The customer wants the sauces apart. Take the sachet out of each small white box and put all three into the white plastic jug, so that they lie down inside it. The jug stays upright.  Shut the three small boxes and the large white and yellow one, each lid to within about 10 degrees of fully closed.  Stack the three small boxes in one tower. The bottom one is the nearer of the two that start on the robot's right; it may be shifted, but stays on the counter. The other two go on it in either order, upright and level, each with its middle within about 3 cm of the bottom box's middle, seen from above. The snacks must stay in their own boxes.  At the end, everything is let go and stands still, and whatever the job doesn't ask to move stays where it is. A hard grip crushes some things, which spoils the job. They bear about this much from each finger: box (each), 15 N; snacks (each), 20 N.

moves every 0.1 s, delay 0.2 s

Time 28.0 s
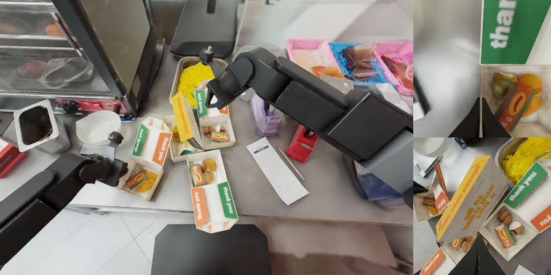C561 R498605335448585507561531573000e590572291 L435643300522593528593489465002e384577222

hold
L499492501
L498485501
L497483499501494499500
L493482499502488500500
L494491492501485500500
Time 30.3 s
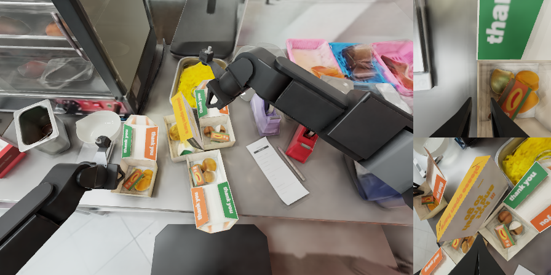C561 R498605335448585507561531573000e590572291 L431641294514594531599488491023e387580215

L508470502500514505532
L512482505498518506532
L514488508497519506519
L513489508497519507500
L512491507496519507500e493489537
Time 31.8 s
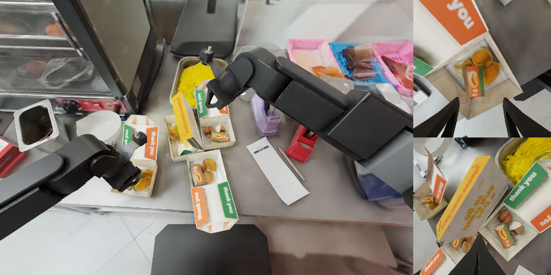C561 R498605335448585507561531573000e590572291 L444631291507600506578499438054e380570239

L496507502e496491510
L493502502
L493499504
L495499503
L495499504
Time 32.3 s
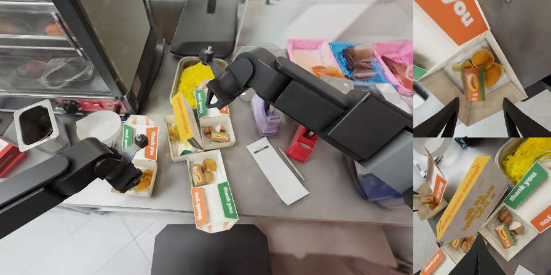C561 R498605335448585507561531573000e590572291 L444634291506600506578499437054e380569241

L495499504
L495499504
L496499502
L497500501
hold
hold
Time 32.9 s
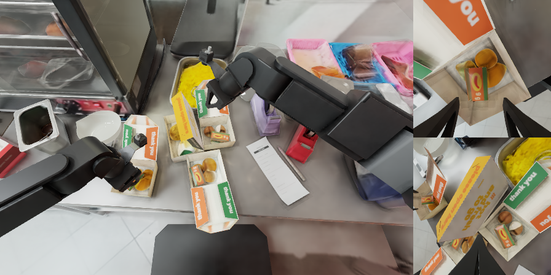C561 R498605335448585507561531573000e590572291 L443634292506600506578500438054e380568241

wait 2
L497504502500496500500
L495508504500492500500
L497517502500495500500
L500524499
L502525495
L504524492e506508503
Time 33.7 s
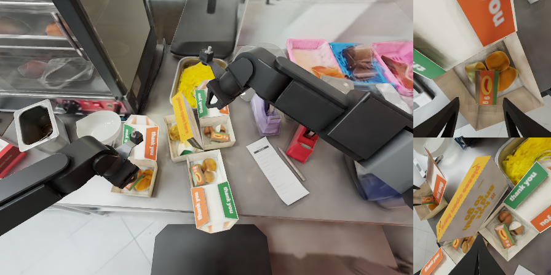C561 R498605335448585507561531573000e590572291 L439637295504600509582502443054e380568241

L505519493e504505503
L503515495
L503506502
L504505501
L503505500
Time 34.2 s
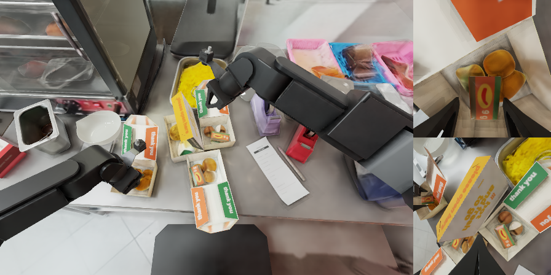C561 R498605335448585507561531573000e590572291 L439644293504600507582501443054e381570242

L504505500
L504505500500499500495
L504505500500499499495
L503505500500499499492
L501505500499499500492
L500505500499499500492
L499505500500499501492
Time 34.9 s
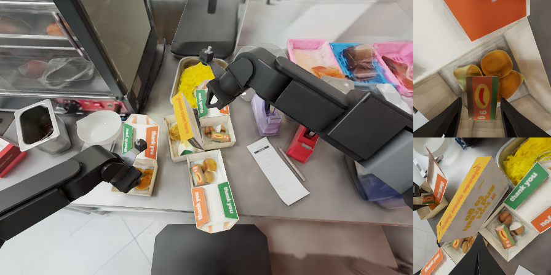C561 R498605335448585507561531573000e590572291 L440645293505600507582500443046e381571242

L498505500500499501492
L499505499499499501492
L499505498499500501492
L500505499499500500492
L499505498499500500495
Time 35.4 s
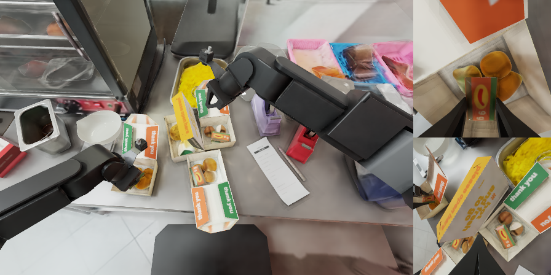C561 R498605335448585507561531573000e590572291 L441645293505600508582500443035e382571242

L498505499500499501495
L500496500500499501506
L503487499
L505473501
L508462503
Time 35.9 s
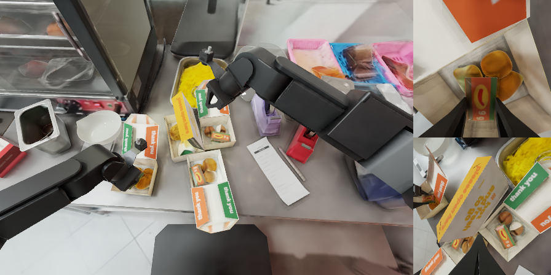C561 R498605335448585507561531573000e590572291 L440644293504600506583500444035e381570242

L506454506503501498500
L502453505503501499500
L503468504503502499500e491483506
L504484503503501498500e495489505
L502495499
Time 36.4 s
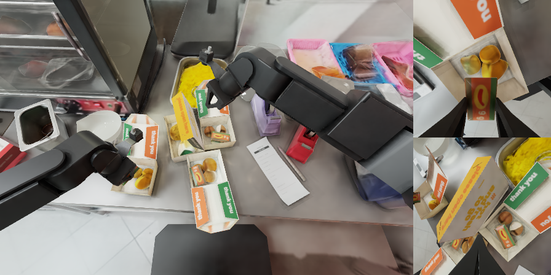C561 R498605335448585507561531573000e590572291 L441629293504600505583500444035e379566243

L503498496
L503498496
L503498496
L502499497
L501499498
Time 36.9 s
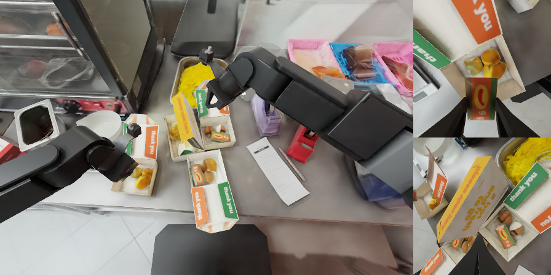C561 R498605335448585507561531573000e590572291 L442627295504600507583500444035e378564245

hold
hold
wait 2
L496488505501501500500
L491474510501502499500
L487464519504502499500
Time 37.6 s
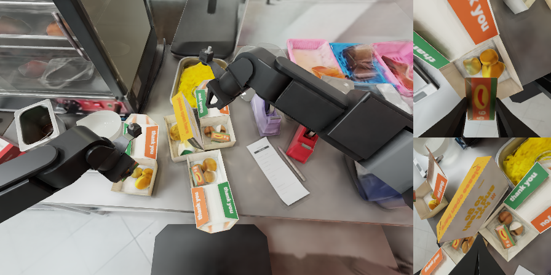C561 R498605335448585507561531573000e590572291 L442626293505600506582499443035e377562245

L489469523506500500500e490474509
R494513500501500500500e497497504 L489475522505502499500e491473509
R487524500501500499500e490502504 L484477522504505499500
R492524498499499497500 L483484520504501500500
R484522498502500496500 L478489526504500500500
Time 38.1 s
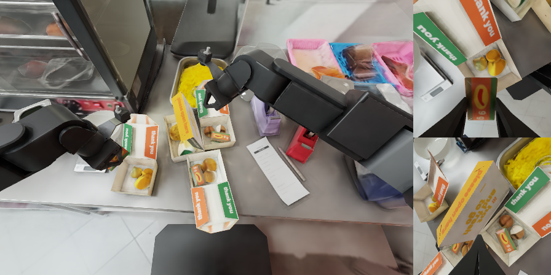C561 R497606335447584509560530574000e589572291 L438614298509599508579498439035e373553246

R471522492505500496500 L477491531505503498500
R460520485507498493500 L468492540507501498500e495481503
R462517484510498490500 L465496539506500498500e496483504
R463519481507497493500 L464504535504500500500
R464520482503497497500 L467510532502500500500
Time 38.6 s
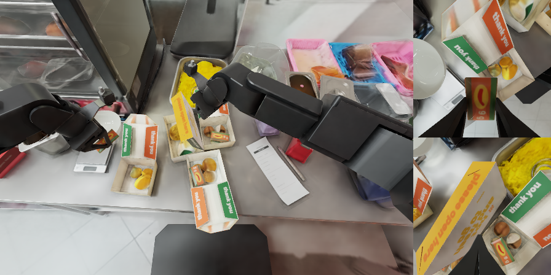C561 R490614336458588521565513575000e581573294 L430609310516598515573498432035e371545246

R468526486 L470514532502499500500
R473534487 L471516533502498500500
R481539488 L477523530
R484539489 L479526528501498500500
R489535490e484517488 L479528526
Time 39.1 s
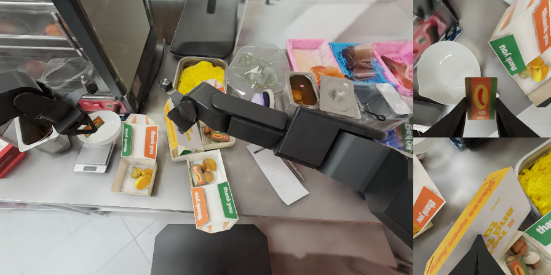C561 R475624332460588526564506577000e568577294 L415615324518597518570500429035e371544250

R492530491e487516488 L478528524
R493523492 L482530521
R494517495 L486531518
R494510496 L492532511
R494507494 L496531508
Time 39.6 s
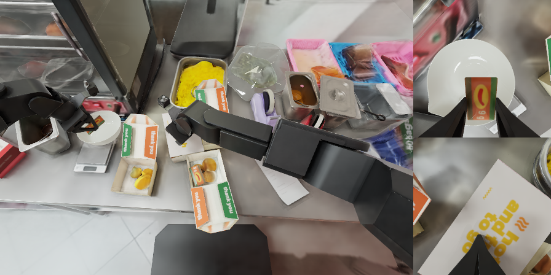C561 R474635330462589525563505577000e564581291 L408627332518596519570501429035e375550256

R493505493 L499529505
R493505494 L500530502
R499491494 L500519501
R504477494499500500500 L499511499
R506464497 L499505499
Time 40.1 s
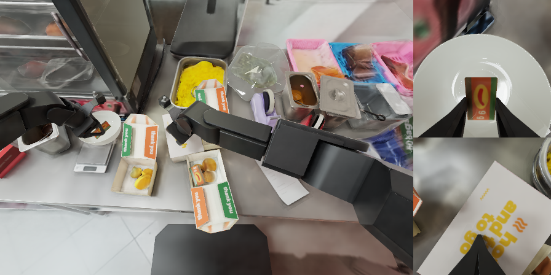C561 R475636330464590524564505576000e565581291 L406640335518596520571501430035e380556261

R507471502 L499505500
R519476503502500500500 L500505500499500500514
R526474500502501499500 L500505500499500500512
R520478501503500500500 L501503500500500500507e502506499
R519478500503500500500 L502502500e502506498
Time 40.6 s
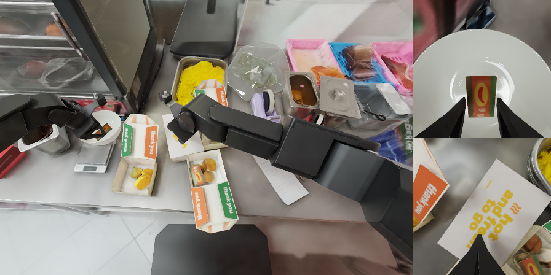C561 R479627326464591522563506577000e569580291 L405641335518596519572501430042e380556261

R524476497 L503501501
R529473498504500500500
R528477500503500499500 L499499501
R519480500 L499499501
R513482500503500500500
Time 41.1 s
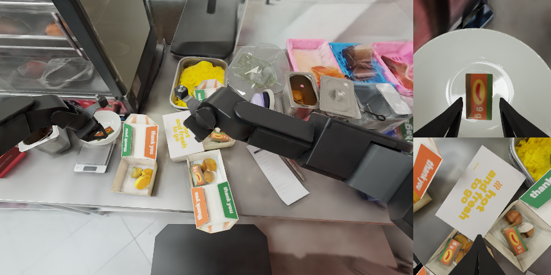C561 R492618323467591524564503577000e582578290 L406642335518596519571500430046e381558261

R513485500
R511487500
R511488503e512485506
R508490504e509484508
R508491502
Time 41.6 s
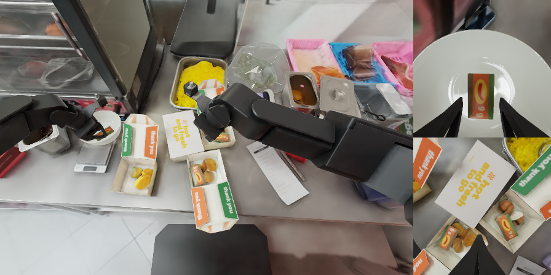C561 R497613322466591525564503577000e587575289 L406642335518596519571501430046e381558261

R506495497
R507496496500499499500
R509496497e508488504
R506497499e507487506
R504496501
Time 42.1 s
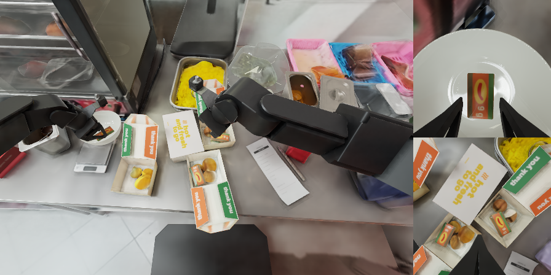C561 R500610322467591526565501576000e590571291 L406642335518596519571501430046e381558261

R501497500
R501499498
hold
hold
R502499500
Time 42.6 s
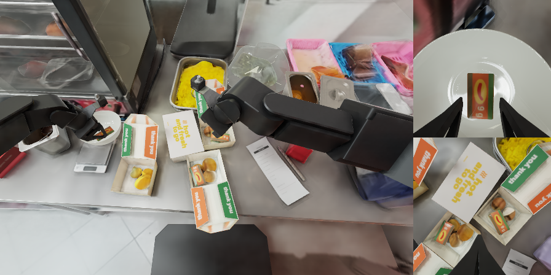C561 R501610322467591527564501577000e592569292 L406642335518596519571501430046e381558261

R502499501
hold
hold
hold
R504502492 L500485500
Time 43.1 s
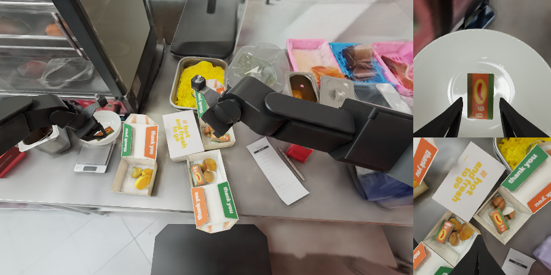C561 R501609322467591527564500577000e592568292 L406642335518596519571501430046e381557260

R508504485 L501470500
R511506479 L504459502
R508506483 L496466503
R507510478 L503468502502500501529
R509511475e510503492 L515465500502500500529
R511510472e512502491 L521460501503502499516
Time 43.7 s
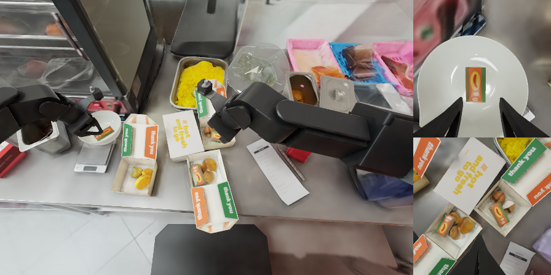C561 R505608318467590528564499577000e597568290 L407632333518597516571499430052e378554258

R515510468 L521462498503502499500
R514509466 L523465498503501500500
R516513459 L528467496503502500500
R516513459 L532471495503502499500
R515511461 L534476494502502499500
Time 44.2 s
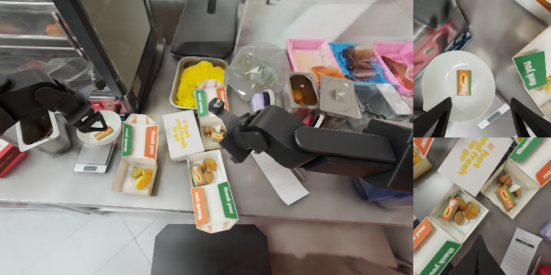C561 R512612306468590529565499576000e603569285 L417618330517597517572499430073e375551255

R515511461 L535480493502502499500
R515510461 L538486493502502499500
R517511460 L543491492501503498500
R516510460 L545495491501503498500
R517511460 L542498490501503499500
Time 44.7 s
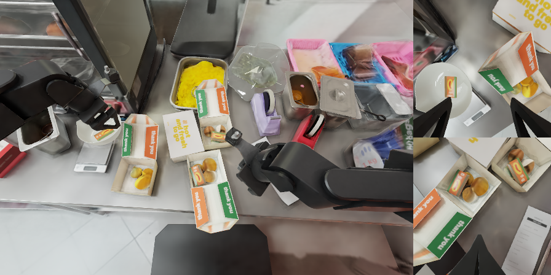C561 R521615290468590529564499576000e611571275 L432610327516597518573500431073e377552256

R514511460499500501500 L541502487500503499500
R514513460500500502500 L542504486e512507517
R508517458501501505500 L542504485499503500500e513505519
R506520460503503506500 L539500487500505501500
R497525461506503508500e504521453 L540497490501506500500
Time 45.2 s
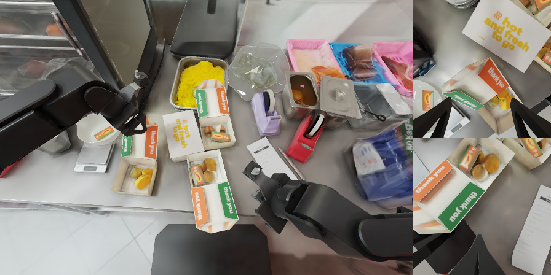C561 R528619274465588532565498576000e619574262 L450611322517597518573500432073e383560262

R493529466509504509500e499523452 L539501487499507501500
R492536471508506509500 L537504485499507502500e518500526
R488533481511506510500 L536504486499508503500e519495529
R482530482511505511500 L531505483498511505500
R479530481510505511500 L532508482498511505500
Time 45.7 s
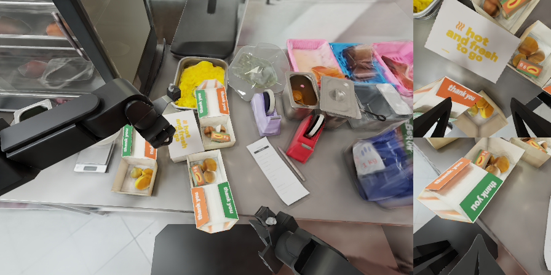C561 R525629261450568553572498569000e619583241 L470614315514598513566500425073e393564273

R481530482510505510500 L531511478496512505500e524498527
R483531484510505509500 L529511479496513505500e525492530
R490523488504504504500 L524510482497513507500
R496515493 L524512482497512507500
R499504499 L516509488498508505500e521492521
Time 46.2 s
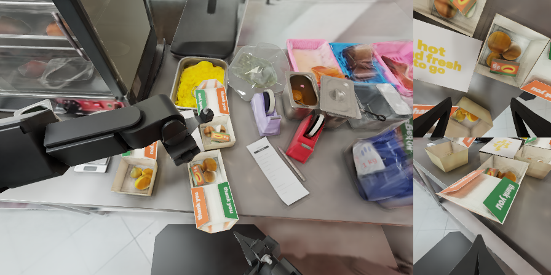C561 R517638255443547567576500565000e613591231 L483619305508600505552500414073e403564284

R497502499 L510512495499505504500e517487521
R497502499 L505513499500505505500
R497501499 L504517496499504505500
R496501497 L505511496499503503500e514489515
R497502497 L500511498e509485514
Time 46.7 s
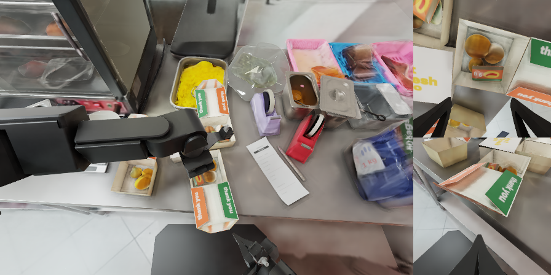C561 R517640255444547568577499564000e611592229 L491625300502600501541500409073e412564291

R499502499 L494509506501501503500
L496509508
L496510503e506490509
L497510501e507488511
L496507504501501503500
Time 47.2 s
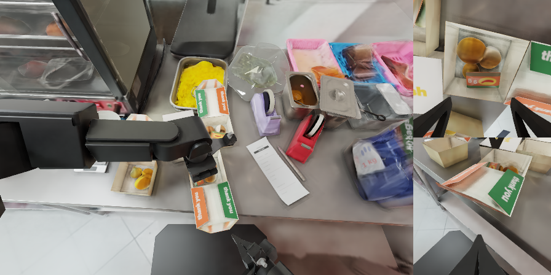C561 R516640254444547568577500564000e611593229 L493630298502600499539499408073e416562295

L497507507
L497507504
L496505503e504492506
L497503502e503491506
L496500504
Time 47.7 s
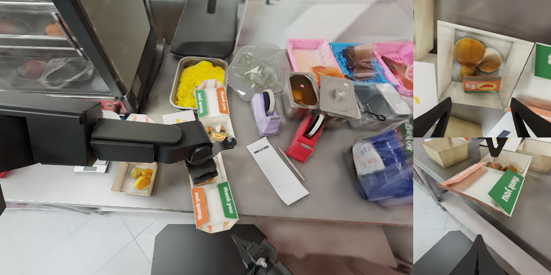C561 R516640254444547568577500564000e611593229 L493633298501600499539499408073e418560297

L497499506
L497499506
L497499505
L498500503
hold
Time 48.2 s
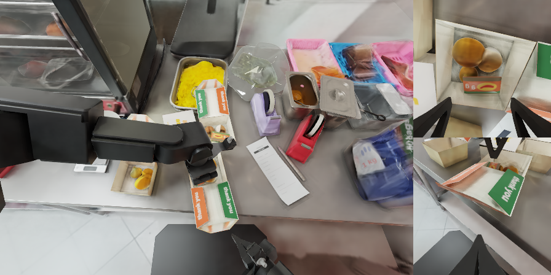C561 R516640254444547568577500564000e610593229 L493633298500600499539499408073e419559298

hold
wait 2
L500507500
L501512500
L501514498
L502512496
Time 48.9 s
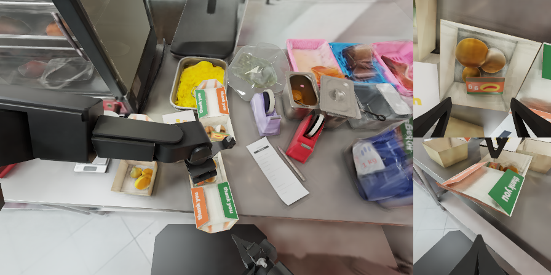C561 R516640254444547568577500564000e610593229 L492634299500600500539500408073e420558299

L502512493e506503501
L501512492e506502502
L501510493
L502507498
L502506498
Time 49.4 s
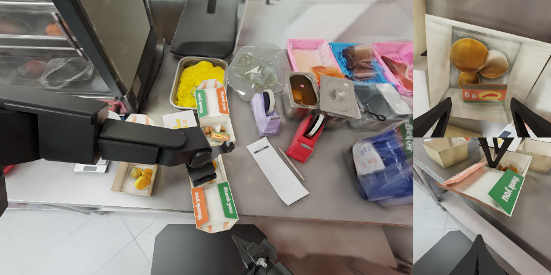C561 R516640254444547568577500564000e610593229 L492639298500600500539500408073e421559299

L502505497
L502503496
L502503496
L502503495
L502503496
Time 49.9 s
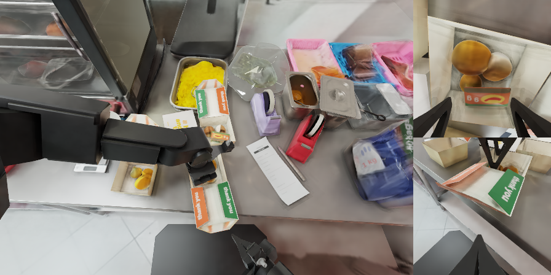C561 R516640254444547568577500564000e610593229 L492640299500600500539501408073e422559299

L502503495
L501503496
L500502497
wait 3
L501501499
L502501499
L502505499
L501509500
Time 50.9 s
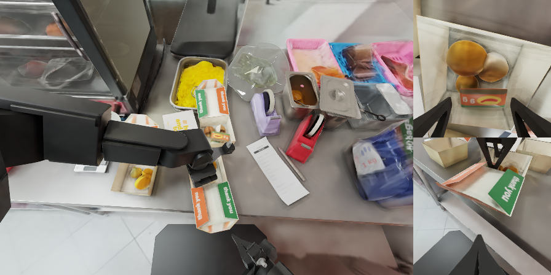C561 R516640254444547568577500564000e610593229 L493641298500600499539500408073e423560299

L499512500
L499512500
L500507500
L500503499
L499503499
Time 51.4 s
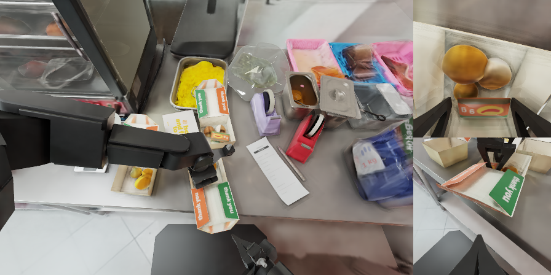C561 R516640254444547568577500564000e610593229 L493644298500600500540500408073e424562298

L499503499
L499503499500500500495
L500503499500500500495
L499503499499500500492
L499502497499500500492
L500502497499500500492
L499502497499500500492
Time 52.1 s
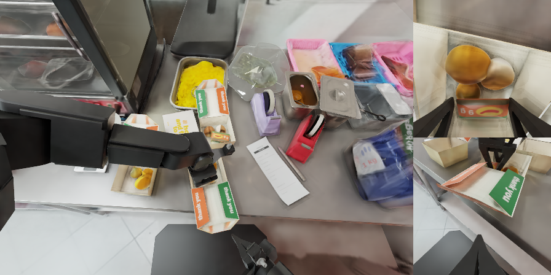C561 R516640254444547568577500564000e610593229 L493645299500600501540501408066e424562298

L499502497499500501493
L499502496499500501495
L500502497499500500495
L501494498499500500506
L502485499
L503471500
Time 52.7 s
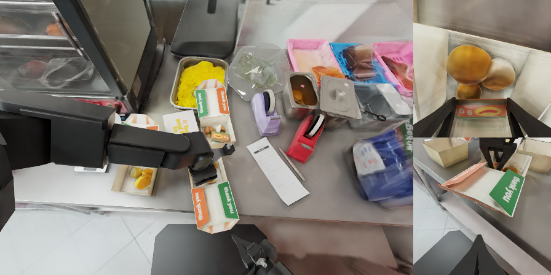C561 R516640254444547568577500563000e610593229 L493645299500600501540501408062e424561299

L505459505
L506450510503501497500
L505447513504500497500
L502464511503500497500e494475509
L501481509503500497500e496483506
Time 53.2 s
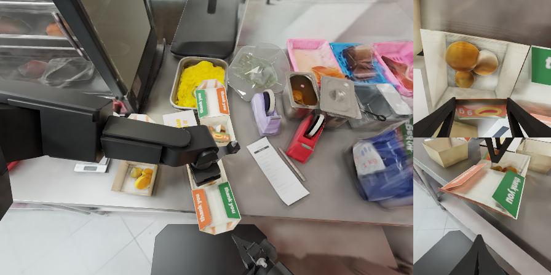C561 R516640254444547568577500563000e610593229 L495633296498600497538498408062e424558301

L498490509503500500500
L498493505
L500492506
L500492506
L499493506
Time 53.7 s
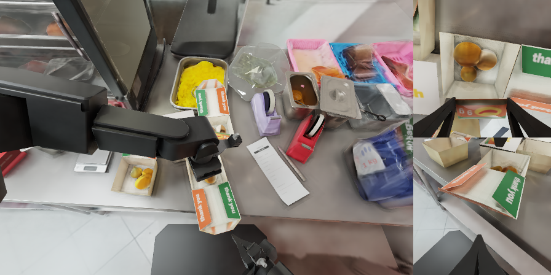C561 R516640254444547568577500563000e610593229 L495628297500600498539498408062e423553302

L499495505
L499498503
hold
hold
R493505503500498500500 L491488505501499499500
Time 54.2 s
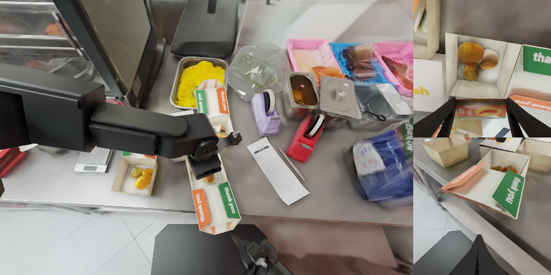C561 R516640254444547568577500563000e610593229 L495626298500600499538499408062e421551302

R486510506500496500500 L482477509501499498500
R483513511501496500500 L476470513502499497500
R489510512502497500500 L484479509e481474499
R492509525 L485482506500500498500e483475498
R491512533501499499500 L478481507501501498500
R493494533 L470483510501499497500
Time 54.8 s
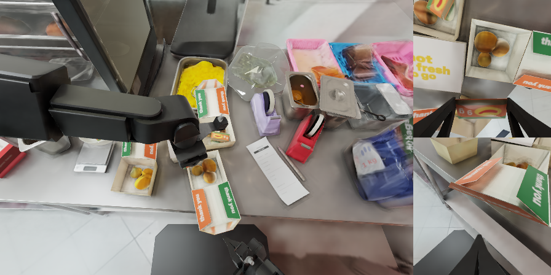C561 R509645254440548564573502568000e606596230 L487616302503600501540500409062e411542300

R498477525503500499500 L466486513501498498500
R499464512 L468491516502498497500
R499459510503499502500 L469494516502499496500
R502461510e511492505 L464499516501498498500
R501462512e509493506 L463501520502496498500
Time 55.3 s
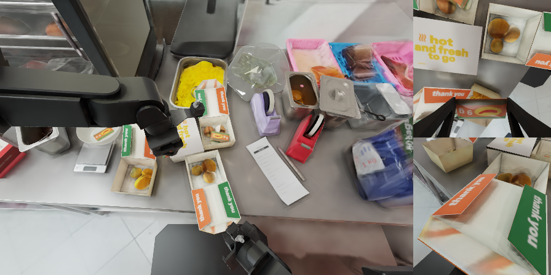C561 R506640263441549564574501568000e605596236 L473609307509600503538500408062e397532293

R501463519501501501500 L463501521502496498500
R499463524 L462501521502496498500
R498464532501500499500 L462501522502496498500
R497467534499500497500 L461501521502496499500
R494469537498500496500 L461501522502496499500
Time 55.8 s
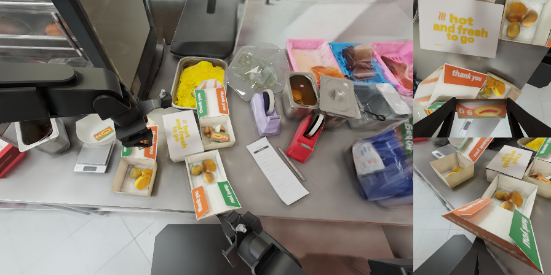C561 R505626267441553561573502568000e606594240 L457609313515599505538499408062e385527282

R489471537497500497500 L461501521502497498500
R487476539498500498500 L460501522503496498500
R489483539497500496500e485497531 L458501522503496499500
R491492539496500495500e485496529 L459504522502497499500
R491497540496501495500 L459506523502496499500
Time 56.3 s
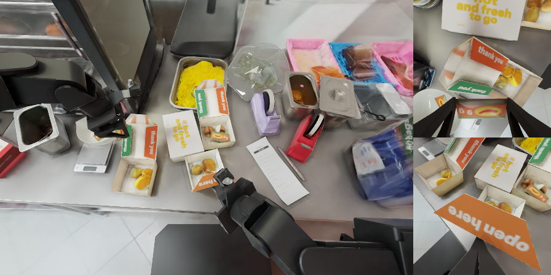C561 R502618281448566554573501569000e601593255 L440609320521598507539499408062e379523274

R494508540496501492500 L460510523502496500500e497506495
R494512539496501493500 L460514522501496500500e499508497
R495518534495501492500 L464523518500496500500
R497521532494501492500 L465530514499497502500
R497525527494501492500 L470533512498497501500
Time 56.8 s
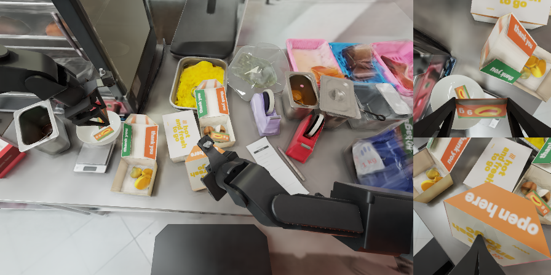C561 R498622295455577545572502569000e594591266 L424611330525596512540501409062e377523271

R500527525495502491500 L475535513498498501500
R501524517495501492500 L480539509497499502500
R502519514496501494500 L482541505497498502500
R502513511498500496500e494501503 L489540500498499502500
R501510510499500496500e495501502 L492539497497499502500
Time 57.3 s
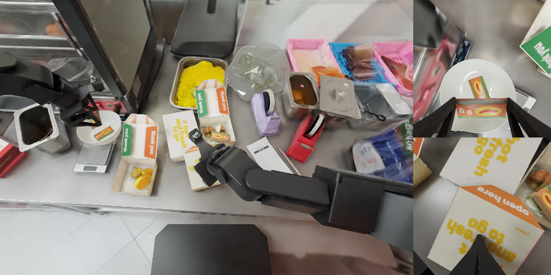C561 R496635303466587535573502568000e587591272 L412623337525596514542502409062e381528275

R501504508 L497538495497499501500
R502502507 L497537496498500502500
R504503506 L499526494497500502500
R504503506 L497515494497499502500e503512500
R507488502 L498508497499500501514e500508498
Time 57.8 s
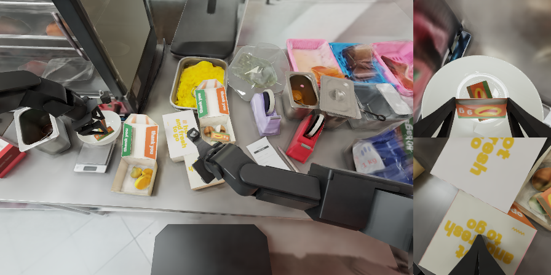C561 R495637304468589532573502569000e585591273 L410637337525596513542501409062e386536280

R509474498 L499507498500499500512
R507462494 L499507496499499500508
R505465498503497502500 L500507496
R515471500503496502500 L499506497
R523476499502496500500 L499503500
